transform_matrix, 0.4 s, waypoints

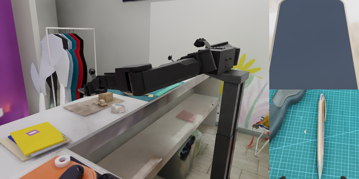R 502 -334 92, 71 16 -68, 23 -97 1, 44. L 506 476 98, 80 -13 -58, -16 -99 0, 72. Camera -391 1124 441, 63 -72 -29, -75 -66 0
right matrix: 0.665 0.228 0.711 0.502 0.160 -0.974 0.163 -0.334 0.729 0.005 -0.684 0.092; gripper: 0.044
left matrix: 0.573 -0.159 0.804 0.506 -0.094 -0.987 -0.129 0.476 0.814 -0.002 -0.581 0.098; gripper: 0.072

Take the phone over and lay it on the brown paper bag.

right matrix: 0.691 0.184 0.699 0.494 0.129 -0.983 0.131 -0.340 0.711 0.000 -0.703 0.081; gripper: 0.042
left matrix: 0.584 0.039 0.811 0.504 0.024 -0.999 0.031 0.533 0.811 0.001 -0.585 0.045; gripper: 0.031
